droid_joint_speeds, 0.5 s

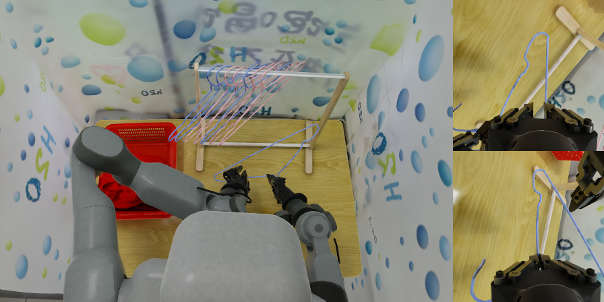R joints 95 -70 -150 123 -69 13 -49, 430 -148 127, 69 34 -64, 58 27 77, 4. L joints -20 -73 91 -115 79 -24 73, 432 -59 176, 67 -17 -72, 65 60 47, 19. Camera 12 -29 1352, 38 2 -93, 5 -100 0

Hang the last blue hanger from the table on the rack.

[-0.01, -0.02, 0.03, -0.01, 0.06, 0.02, 0.01, 1.00, 0.16, 0.06, 0.07, -0.02, 0.01, 0.11, -0.06, 0.78]
